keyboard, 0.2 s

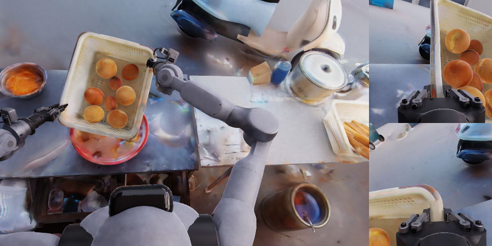R -22 801 771, -23 57 79, 93 36 1, 24. L -385 904 558, 42 39 82, 90 -31 -31, 24. Camera 1096, 14 86 49, 99 -16 0

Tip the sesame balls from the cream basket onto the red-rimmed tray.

R> a25 r8 w4 i4 q1 j2 x24 L> a22 r4 i4 q2 j2 x24
